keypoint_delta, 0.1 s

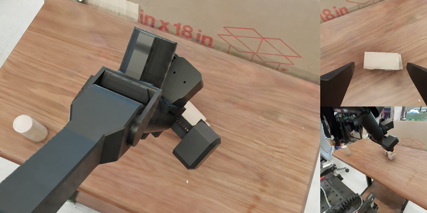R 33 605 275, 43 82 38, 67 0 -75, 80. Camera 667, 0 91 43, 100 0 0

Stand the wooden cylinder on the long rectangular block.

R461477477493496504498493530
